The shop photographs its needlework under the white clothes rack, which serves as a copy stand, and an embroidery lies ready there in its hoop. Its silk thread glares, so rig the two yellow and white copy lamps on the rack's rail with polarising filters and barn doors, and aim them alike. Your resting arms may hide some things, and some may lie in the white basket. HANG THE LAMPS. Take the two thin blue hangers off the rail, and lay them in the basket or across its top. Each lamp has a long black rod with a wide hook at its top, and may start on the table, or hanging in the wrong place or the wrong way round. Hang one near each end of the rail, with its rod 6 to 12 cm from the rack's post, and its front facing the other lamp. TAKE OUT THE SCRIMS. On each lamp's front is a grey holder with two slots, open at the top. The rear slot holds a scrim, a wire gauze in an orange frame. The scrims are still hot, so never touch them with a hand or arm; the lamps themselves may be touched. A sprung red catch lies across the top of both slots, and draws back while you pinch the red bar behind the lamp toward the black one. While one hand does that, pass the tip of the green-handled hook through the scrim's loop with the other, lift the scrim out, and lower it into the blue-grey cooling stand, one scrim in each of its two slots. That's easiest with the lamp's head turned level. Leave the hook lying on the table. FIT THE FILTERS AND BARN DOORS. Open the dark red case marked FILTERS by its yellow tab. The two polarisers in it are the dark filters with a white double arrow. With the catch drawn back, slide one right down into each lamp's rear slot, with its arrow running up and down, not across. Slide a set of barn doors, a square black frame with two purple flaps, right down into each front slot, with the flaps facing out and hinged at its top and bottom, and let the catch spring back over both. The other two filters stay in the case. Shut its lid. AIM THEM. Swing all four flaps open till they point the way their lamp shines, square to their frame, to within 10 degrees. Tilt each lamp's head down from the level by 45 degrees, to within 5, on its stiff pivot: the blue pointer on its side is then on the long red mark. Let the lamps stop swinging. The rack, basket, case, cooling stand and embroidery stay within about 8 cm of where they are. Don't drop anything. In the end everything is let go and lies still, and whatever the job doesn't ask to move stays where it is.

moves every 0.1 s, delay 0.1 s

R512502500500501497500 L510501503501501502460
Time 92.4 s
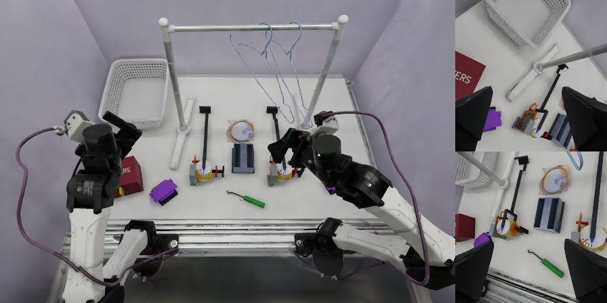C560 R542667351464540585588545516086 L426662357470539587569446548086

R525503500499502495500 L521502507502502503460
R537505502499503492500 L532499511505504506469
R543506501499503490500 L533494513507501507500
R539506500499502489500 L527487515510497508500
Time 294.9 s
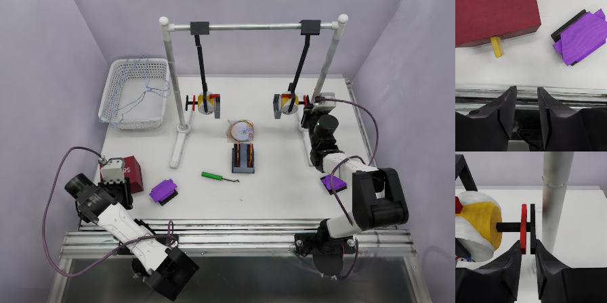C560 R578695409501506600600498499017 L417714328497580559599495511028

L474487505504484506500
L478490513506490506500
L482492518507495505500
L486495522508499505500
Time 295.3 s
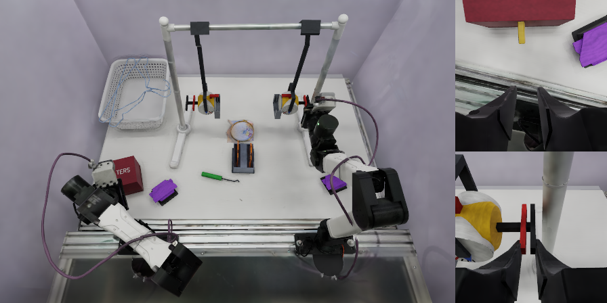C560 R578695409501506600600498499017 L413714326487583555596497527028

L489497523508501504500
L489497523508502503500
L489496523508502503500
L489496523508502503500
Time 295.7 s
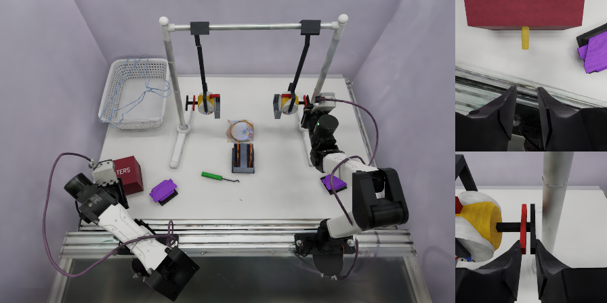C560 R578695409501506600600498499017 L412717327487583554596497527028

L490494522508503503500
L491491520509503503500
L491489519509502503500
L493489519509503503500
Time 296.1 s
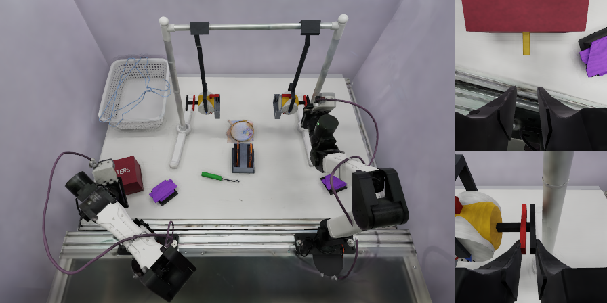C560 R578695409501506600600498499017 L411718328487583554596497527028

L493489518509503503500
L493489518509503503500
L494490516508503503500
L496491514507503502500
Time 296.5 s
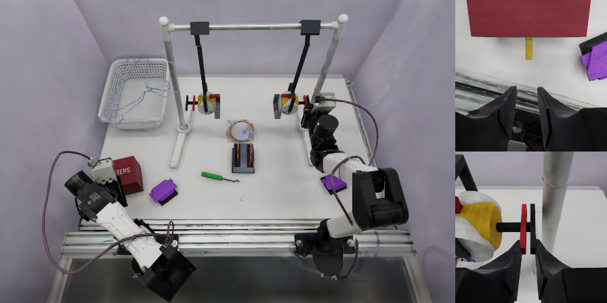C560 R578695409501506600600498499017 L410717330486581556596498526028

L498493510505502501500
L499494506504501501500
L500496503
L500497501
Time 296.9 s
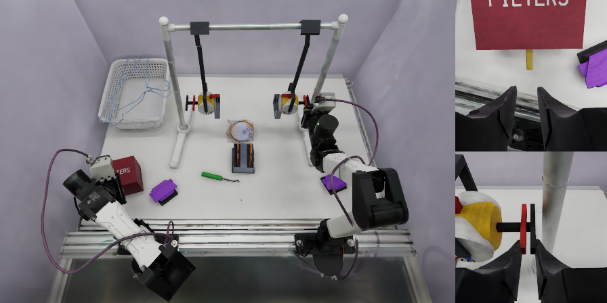C560 R578695409501506600600498499017 L409716333486579560597498525028

L500498500
hold
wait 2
L500504504
L499508508
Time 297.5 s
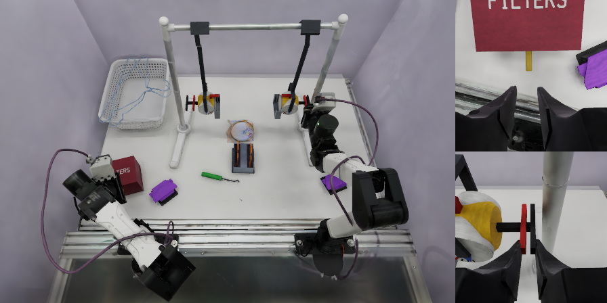C560 R578695409501506600600498499017 L410716333487578561597497525028

L497514512
L494519511
L493522509497497500500
L492520507497496501500
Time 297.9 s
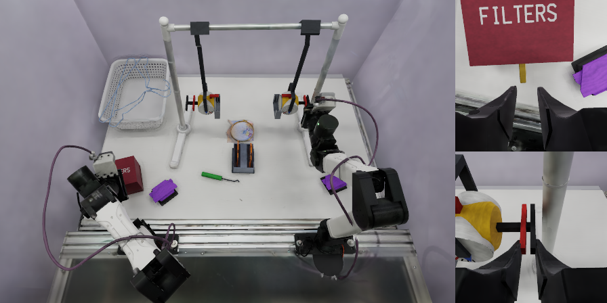C560 R578695409501506600600498499017 L410718338489577563598496522028

L492515504498496502500
L492513502498496502500
L493514501498497502500
L494515502497497501500
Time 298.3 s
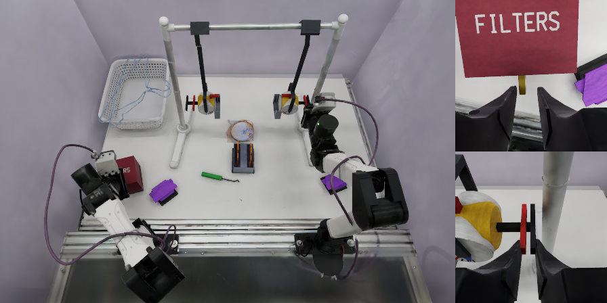C560 R578695409501506600600498499017 L409720340487576563597497523028

L495517502497497501500
L495517501497497501500
L495514499497497501500
L495511497497497501500
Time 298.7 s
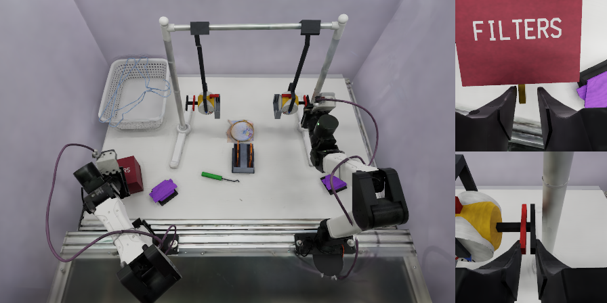C560 R578695409501506600600498499017 L409723342488577563597497523028

L496509497497498501500
L496509496497498501500
L497509495497498501500
L497509495497498501500
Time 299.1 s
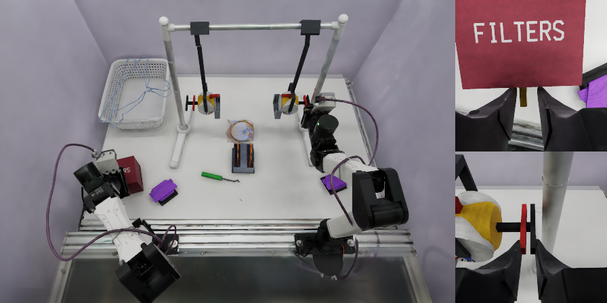C560 R578695409501506600600498499017 L408723342487577563597497523028

L498508495497498500500
L498506496
L499503498
hold
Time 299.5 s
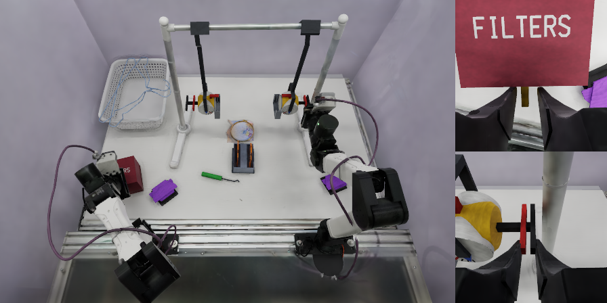C560 R578695409501506600600498499017 L408725341486578561597498525028

hold
hold
hold
L500499501500500500495
L500499501500501500495
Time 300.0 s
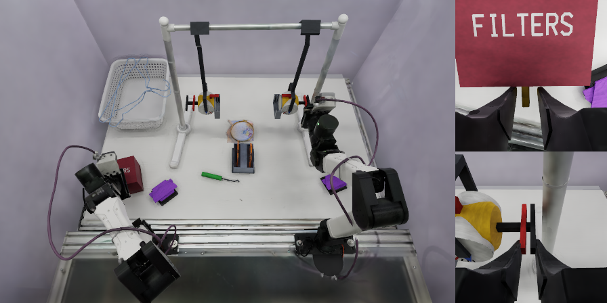C560 R578695409501506600600498499017 L408725341486579560597498525027

L500499501500500500495
L500499500500500500495
L500499501500500500495
L500499500500500500495
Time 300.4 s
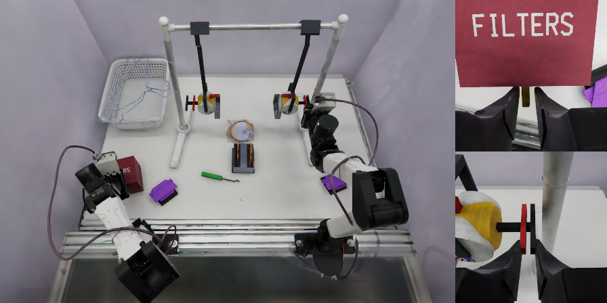C560 R578695409501506600600498499017 L408725341486579560597498525019

L500499500500500500495
L499499500500500500495
L500499500500500500495
L500499500500500500495
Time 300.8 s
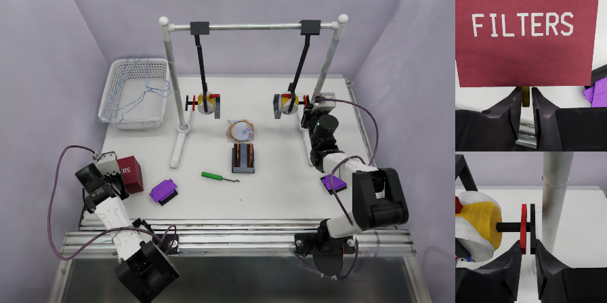C560 R578695409501506600600498499017 L408725341486579560597498525013

L500499501501501501495
L500499500501500501495
L500499500501500500495
L501499501501501500495
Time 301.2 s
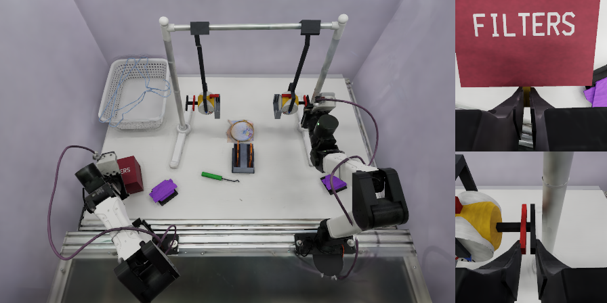C560 R578695409501506600600498499017 L408725341486579560597498525008

L501499501501501500495
L501499501501501500509
hold
hold
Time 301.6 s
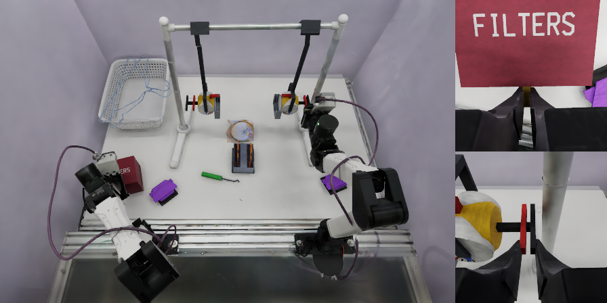C560 R578695409501506600600498499017 L408725341486579560597498525008

hold
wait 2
L500488505501501500500
L499477509503501500500
L497465516504501501500
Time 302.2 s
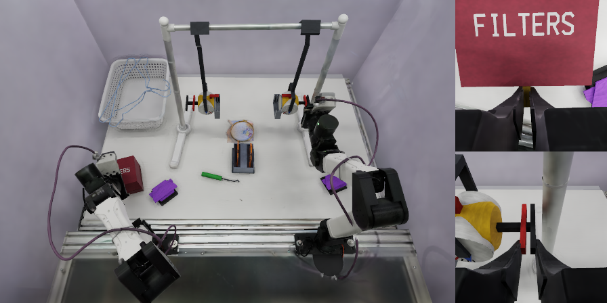C560 R578695409501506600600498499017 L408724341486578561597498525008

L494456522506500502500
L491455529507499502500
L489457533508498503500
L487462536506498502500
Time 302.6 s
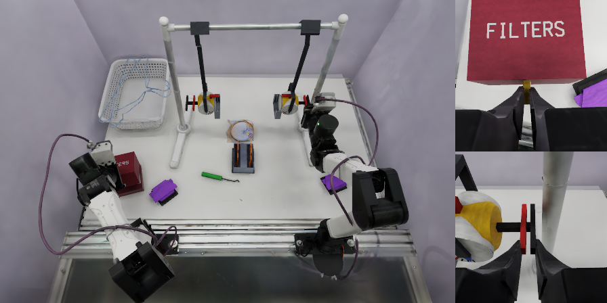C560 R578695409501506600600498499017 L406712348486574566597498523008

L485465539504497502500
L483470542498497500500
L483475543492496498500
L482482543486496497500
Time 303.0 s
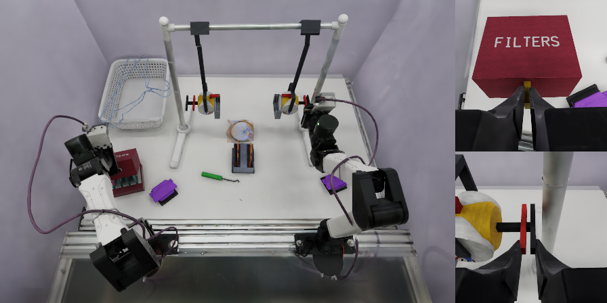C560 R578695409501506600600498499017 L404704360488575565598497521008

L482489540481495496500
L482496537478494496500
L482500534477494496500
L486502520483495498500
